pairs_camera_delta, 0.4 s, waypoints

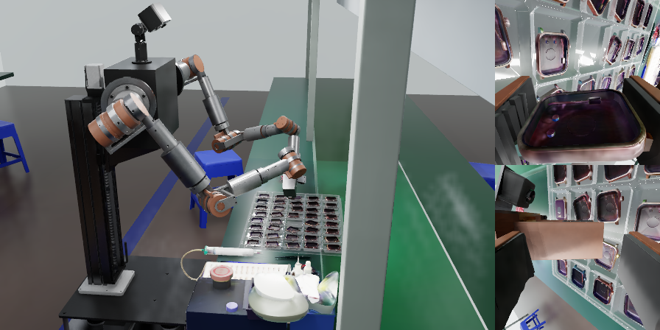R 172 80 1943, 15 42 90, -7 91 -41, 50. L 176 113 1997, -7 91 -42, 2 -42 -91, 45. Camera 874, 0 -94 -34

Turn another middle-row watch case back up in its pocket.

R: grip=-1 | L: position x=+0 y=-1 z=-3 rotation rx=+3.2 ry=-47.8 rz=+21.9 grip=-10
